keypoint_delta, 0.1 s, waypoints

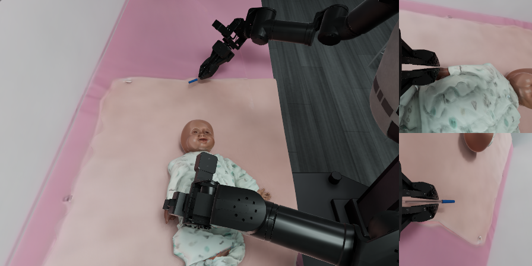R -1 802 975, -66 63 -40, -51 0 86, 8. L -94 780 365, -41 83 39, 88 47 -8, 1. Camera 855, -1 77 64, 100 1 0

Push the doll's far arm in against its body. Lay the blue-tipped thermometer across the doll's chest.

R502501500496501506504501492 L529477485528516492483487512
